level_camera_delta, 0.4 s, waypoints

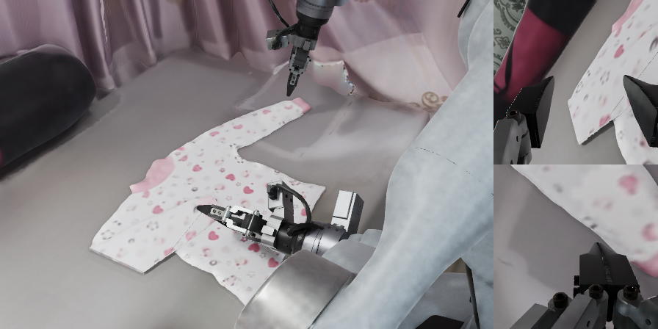R 91 635 1037, -21 98 -3, 13 6 99, 0. L -62 634 655, -83 17 53, 43 80 41, 55. Camera 719, 0 63 78, 100 0 0

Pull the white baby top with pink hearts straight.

R453487439496482516500 L500500500500500500501
